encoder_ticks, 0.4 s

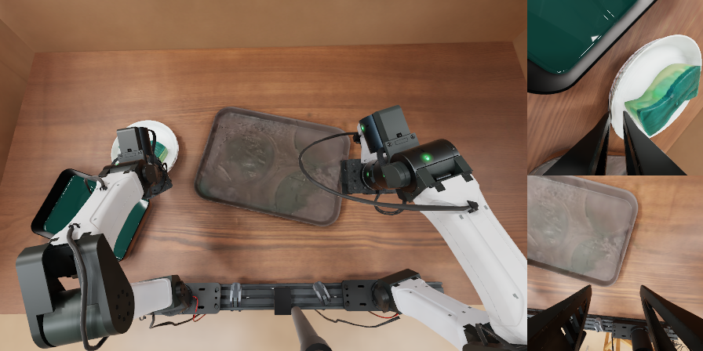R joints 18 75 67 -68 0 17, 248 -167 178, 23 7 -97, 3 -100 -7, 64. L joints 10 89 45 -26 -9 -108, 314 327 50, 32 20 -93, 81 45 38, 18. Camera 61 32 794, 31 1 -95, -2 -100 -1
2252,2899,2805,1278,2053,2236,64,2156,3060,2565,1757,1950,817,18

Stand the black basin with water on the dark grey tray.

2252,2899,2805,1278,2053,2236,64,2157,3007,2594,1700,1954,828,19
